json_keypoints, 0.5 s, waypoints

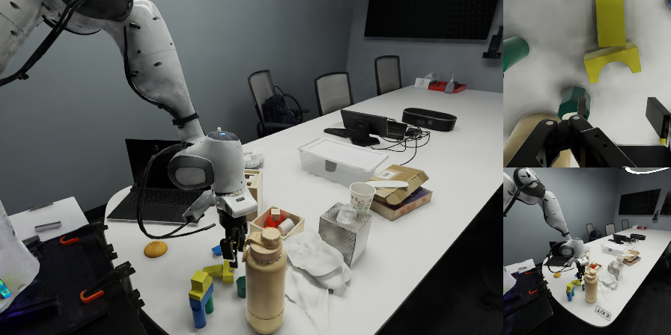R 475 -145 75, 0 -11 -99, 83 56 -6, 62. Camera 118 -644 648, 57 69 -44, 77 -64 -1
{"arm": {"points": [474.8, -132.3, 194.5, 440.5, -168.1, 77.7, 508.9, -122.4, 72.7]}}

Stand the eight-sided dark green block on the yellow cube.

{"arm": {"points": [454.5, -137.0, 203.9, 408.4, -169.5, 90.1, 490.8, -159.9, 84.4]}}
